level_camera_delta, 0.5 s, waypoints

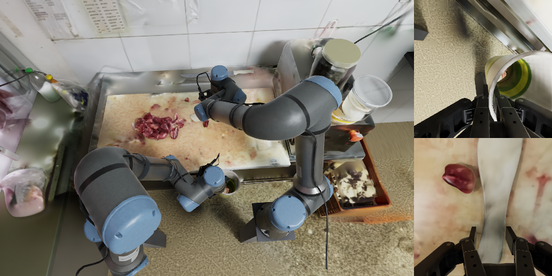R 50 1044 697, 1 100 0, -29 0 96, 46. L 48 1100 288, 9 99 9, 72 -13 68, 8. Camera 1058, -1 89 46, 100 1 0

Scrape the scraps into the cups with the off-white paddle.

R507498467500500500460 L494500500500500500492
